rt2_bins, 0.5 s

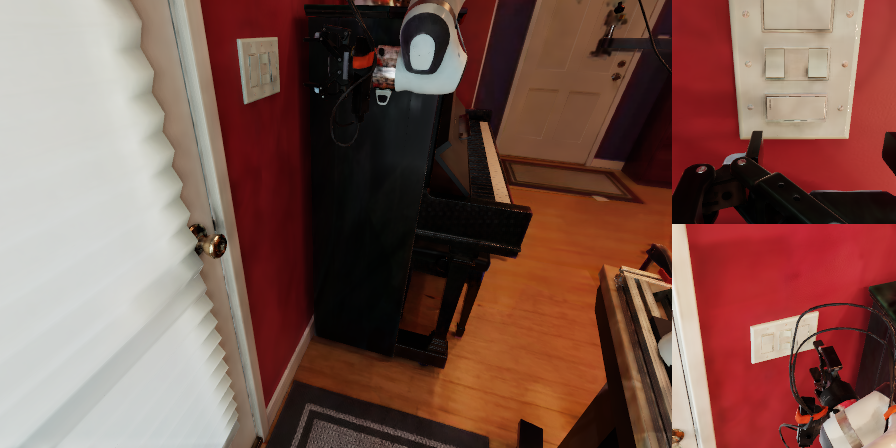R 830 -145 400, 98 19 1, 0 -1 100, 88. Camera 359 548 473, 41 -75 -52, -87 -49 3

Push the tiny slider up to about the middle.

0 129 128 128 128 128 128 1
